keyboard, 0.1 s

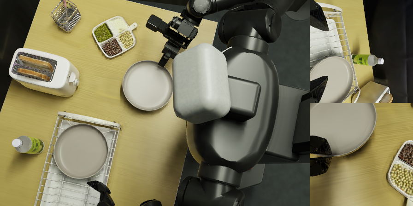R 26 1302 414, -31 92 -22, 40 34 85, 3. L -253 1121 -98, -71 58 40, 49 -1 87, 92. Camera 1353, 0 98 19, 100 0 0

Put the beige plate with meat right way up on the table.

R> s2 e2 l1 x3
